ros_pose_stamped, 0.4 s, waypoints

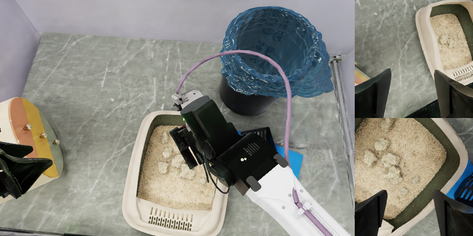R 303 -50 178, 42 26 -87, 58 -82 4, 67. L 227 281 308, 73 -47 -50, -38 -88 27, 59. Camera 156 -5 770, 34 3 -94, 8 -100 0
right_pose: {position: {x: 0.3035, y: -0.0502, z: 0.1785}, orientation: {x: -0.919, y: -0.298, z: -0.250, w: 0.061}}
right_gripper: {position: 0.0667}
left_pose: {position: {x: 0.2265, y: 0.2805, z: 0.3084}, orientation: {x: 0.858, y: -0.110, z: 0.454, w: 0.213}}
left_gripper: {position: 0.0593}

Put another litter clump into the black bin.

right_pose: {position: {x: 0.2580, y: -0.0214, z: 0.0548}, orientation: {x: -0.905, y: -0.372, z: -0.194, w: 0.071}}
right_gripper: {position: 0.0676}
left_pose: {position: {x: 0.2267, y: 0.2807, z: 0.3087}, orientation: {x: 0.858, y: -0.111, z: 0.454, w: 0.213}}
left_gripper: {position: 0.0599}
